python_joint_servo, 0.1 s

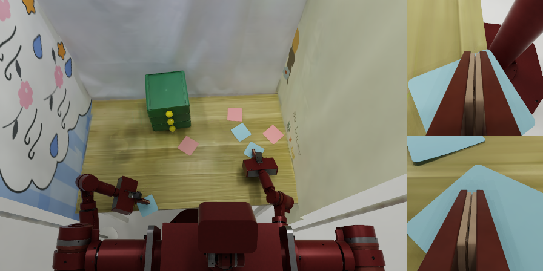R joints 90 -106 -81 -85 15 26 -31, 467 -204 20, 86 13 -50, 10 -99 -8, 0. L joints 78 88 -96 -100 -56 117 68, 224 287 47, -16 -75 -64, -98 4 19, 0. Camera -1 53 1313, 40 -1 -92, 0 -100 1
right.servo_j([1.567, -1.854, -1.416, -1.476, 0.262, 0.461, -0.548])
right.gripper.move(0.000)
left.servo_j([1.363, 1.531, -1.667, -1.751, -0.985, 2.042, 1.187])
left.gripper.move(0.000)

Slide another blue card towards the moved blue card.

right.servo_j([1.580, -1.796, -1.465, -1.439, 0.221, 0.400, -0.597])
